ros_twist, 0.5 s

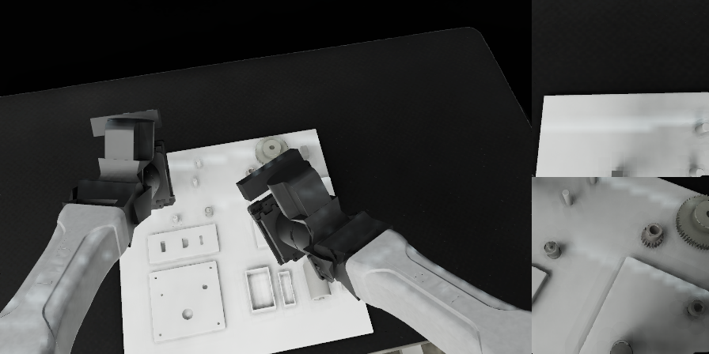R 386 -83 54, 56 25 -79, 40 -92 0, 31. L 508 110 57, 63 -4 -78, -6 -100 0, 29. Camera 145 -1 763, 44 -10 -89, -22 -98 0

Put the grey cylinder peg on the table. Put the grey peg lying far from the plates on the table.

right_twist: {linear: {x: 0.014, y: 0.006, z: -0.040}, angular: {x: 0.01, y: -0.01, z: 0.00}}
right_gripper: {position: 0.031}
left_twist: {linear: {x: 0.017, y: -0.002, z: -0.048}, angular: {x: 0.02, y: -0.03, z: 0.01}}
left_gripper: {position: 0.029}
